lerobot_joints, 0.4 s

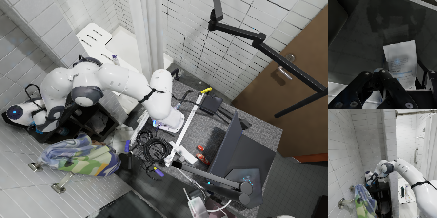R joints 24 54 10 -81 -33 150 47, 680 413 158, 34 4 -94, -13 99 0, 45. Camera -177 304 1267, 15 -29 -94, -89 -46 0
{"j1.pos": 23.9, "j2.pos": 54.3, "j3.pos": 10.4, "j4.pos": -81.2, "j5.pos": -33.2, "j6.pos": 149.8, "j7.pos": 47.5, "grip.pos": 51}

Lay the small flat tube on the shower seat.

{"j1.pos": 23.3, "j2.pos": 53.0, "j3.pos": 11.8, "j4.pos": -80.7, "j5.pos": -32.2, "j6.pos": 147.7, "j7.pos": 46.3, "grip.pos": 6}
